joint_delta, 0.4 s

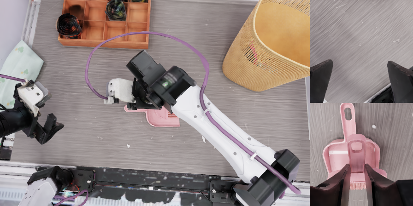R joints 46 115 103 -60 -16 -47, 283 30 125, -1 41 -91, 99 10 4, 22. L joints 22 60 56 -66 34 54, 211 310 167, 47 -42 -78, -63 -77 4, 87. Camera 161 -1 751, 18 1 -98, 7 -100 0

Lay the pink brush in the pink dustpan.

R500497498472512495478 L576496537474548540501
